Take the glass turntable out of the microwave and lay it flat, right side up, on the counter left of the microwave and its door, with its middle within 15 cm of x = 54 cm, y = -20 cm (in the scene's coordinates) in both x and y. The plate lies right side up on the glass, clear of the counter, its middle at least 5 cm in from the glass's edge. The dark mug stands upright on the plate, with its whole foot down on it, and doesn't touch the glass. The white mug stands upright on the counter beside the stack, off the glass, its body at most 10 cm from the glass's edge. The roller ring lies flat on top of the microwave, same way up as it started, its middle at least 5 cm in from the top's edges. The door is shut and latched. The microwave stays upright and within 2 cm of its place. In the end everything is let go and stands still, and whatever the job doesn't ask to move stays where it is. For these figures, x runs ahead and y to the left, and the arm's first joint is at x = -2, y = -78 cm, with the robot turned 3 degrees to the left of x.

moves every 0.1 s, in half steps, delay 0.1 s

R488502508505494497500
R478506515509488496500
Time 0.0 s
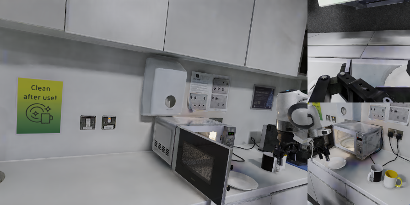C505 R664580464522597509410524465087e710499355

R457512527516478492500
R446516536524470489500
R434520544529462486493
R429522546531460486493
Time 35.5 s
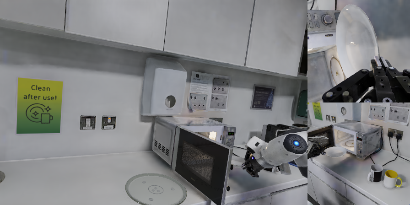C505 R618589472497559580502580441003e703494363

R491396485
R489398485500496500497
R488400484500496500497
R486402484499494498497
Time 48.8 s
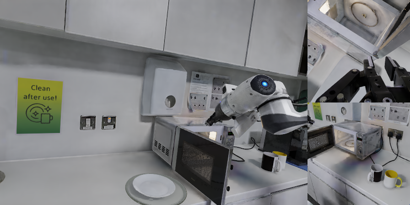C505 R567539466486551585427552456025e692488384

R586510548490524527500
R583510550490524527500
R580514553492524526500
R575520556492522526500
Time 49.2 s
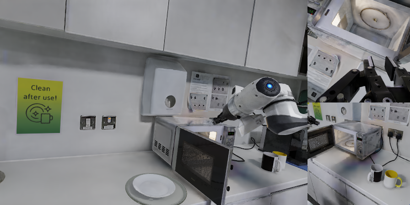C505 R578540473489551585417543464025e697489380

R567528559494520525500
R560532562494520525500
R551538567498518523500
R541542569499516522500
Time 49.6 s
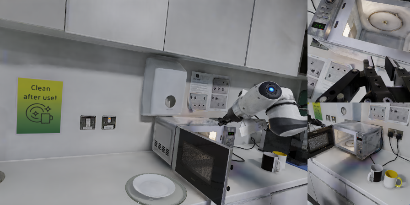C505 R590543484492552585408529474025e700489377

R529550572500512520500
R519558573500510520500
R506566574501508517500
R497572574500508515500
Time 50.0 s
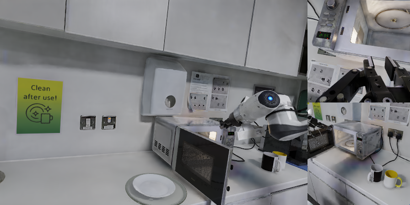C505 R596550494493550587404520481025e698489379

R486574575500506513500
R480576576501504511500
R474574576501502511500
R470570578501502511500
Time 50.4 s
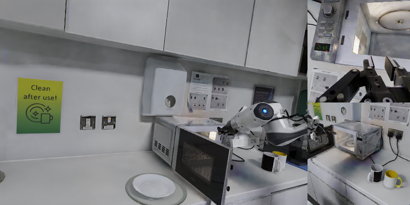C505 R598560504493548588402514484025e692488386

R466568580501502513500
R463568581501502513500
R463570581503502512500
R462572584501502513500
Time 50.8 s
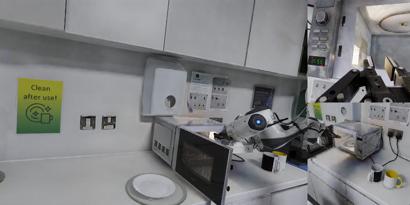C505 R597570513491546589401509486025e686488396

R465572585503504512500
R465572587503504512500
R466568589502504510500
R465564591504504509500
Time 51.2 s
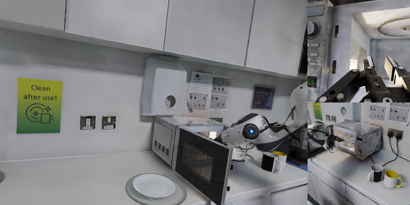C505 R595581522489544589401504486025e680490408

R464556589503504507500
R465550587504504505500
R464544583504504503500
R465538580
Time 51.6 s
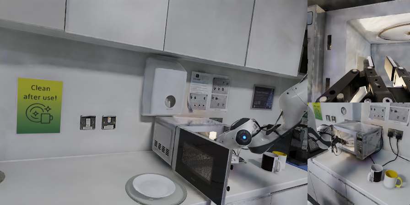C505 R593589532489544589401501487025e676494419

R469530565
R471526560
R474522554
R475520551
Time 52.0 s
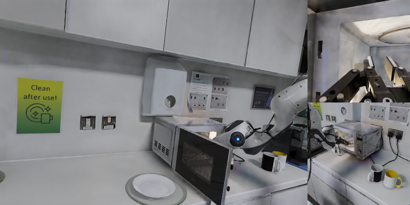C505 R590593539489544589401500487025e673498427

R478518548
R482516542
R483516539
R484514536
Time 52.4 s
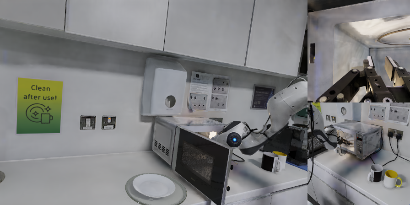C505 R588595543489544589401500487025e671500430

R484514536
R486514535
R487514533
R489512527
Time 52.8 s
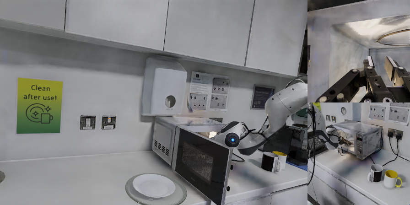C505 R587596545489543589401500488025e670501432

R489510523
R490506520
R491506519
R492506515
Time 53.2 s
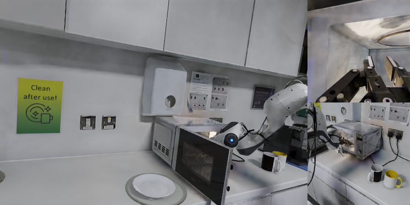C505 R587596547489543590401499488025e670502434

R493506510
R494504505
R496500500
R497496499
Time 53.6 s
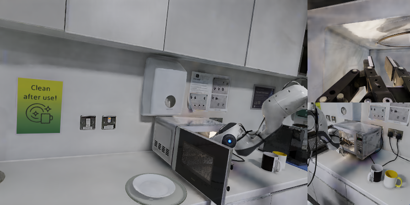C505 R586598549490542590401500489025e669504435

R501496497
R504496498
R505498497
R505498497
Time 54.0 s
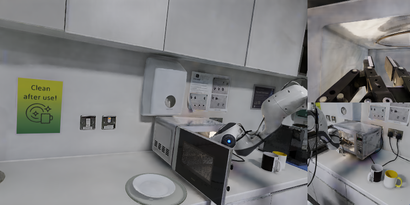C505 R585597549490542590401500488025e669504436

R503498496
R503498496
R503498496
R503498496
R503498496
R498506510
R493516523
R485528540
R476540553
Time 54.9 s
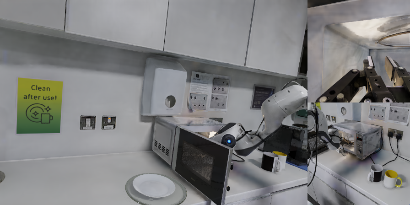C505 R586597550490542590401501489025e668504436

R472548557
R469552556
R473554546
R476552538
